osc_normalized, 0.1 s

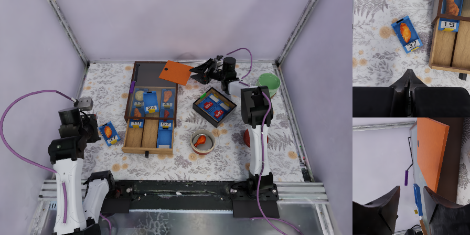R 561 -62 132, 51 84 -18, -9 -16 -98, 41. L 185 335 217, 70 7 -71, 10 -99 0, 0. Camera -174 -3 966, 49 3 -87, 1 -100 -2

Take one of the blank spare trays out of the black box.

[-0.017, -0.027, -0.012, -0.092, 0.005, -0.049, 0.08, 0.000, 0.000, 0.000, 0.000, 0.000, 0.000, 1.00]
